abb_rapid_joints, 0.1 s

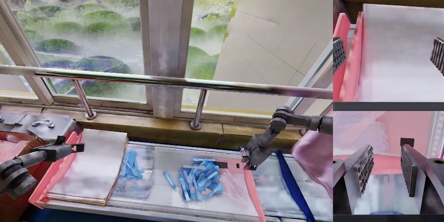R joints -52 48 33 -93 61 69 -33, 461 -394 82, 6 -4 -100, 100 -5 6, 29. L joints 94 90 -74 -112 12 60 -38, 481 439 161, 72 0 -69, 0 -100 -1, 81. Torso joints 205. Base. Camera 58 4 808, 72 1 -69, 4 -100 3
T_ROB_R: MoveAbsJ [-51.9,48.1,32.5,-92.7,60.7,69.3,-33.1], vmax, fine, tool0;
T_ROB_R: g_MoveTo 29.2;
T_ROB_L: MoveAbsJ [93.9,90.4,-74.2,-111.6,11.8,60.0,-37.9], vmax, fine, tool0;
T_ROB_L: g_MoveTo 80.6;
Set_torso [204.9];
Set_base [0.0,0.0,0.0];

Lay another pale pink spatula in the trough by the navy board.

T_ROB_R: MoveAbsJ [-51.1,49.9,32.5,-92.2,60.4,70.7,-32.2], vmax, fine, tool0;
T_ROB_R: g_MoveTo 30.4;
Set_base [-0.2,0.0,0.0];
